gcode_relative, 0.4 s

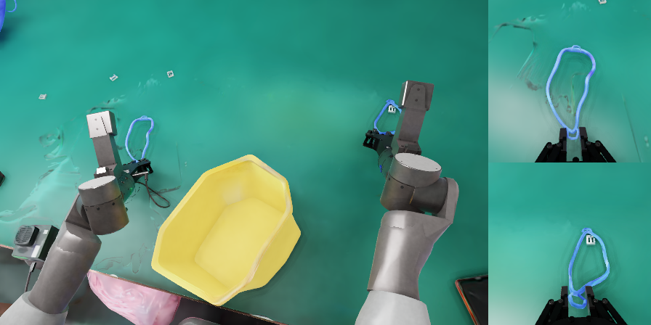R 660 -249 41, 78 12 -62, 3 -99 -16, 22. L 484 283 36, 66 33 -68, 43 -90 -2, 16. Camera 185 -166 706, 45 26 -86, 27 -95 -14

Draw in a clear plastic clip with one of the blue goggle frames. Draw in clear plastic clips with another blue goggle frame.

T1 G91 G1 X-56.1 Y-1.5 Z-0.1 A-0.3 B3.2 C1.2 S0.0
T2 G91 G1 X66.7 Y13.1 Z1.4 A-0.3 B1.6 C-4.1 S0.0
